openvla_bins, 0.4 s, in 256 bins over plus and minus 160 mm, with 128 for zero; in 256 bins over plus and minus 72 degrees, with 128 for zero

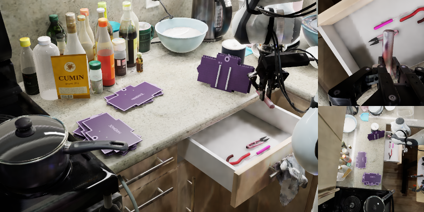R 344 -32 1386, 2 86 52, -98 12 -17, 18. Camera 764, 0 -84 -54

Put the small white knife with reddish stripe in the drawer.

156 142 137 128 111 118 1
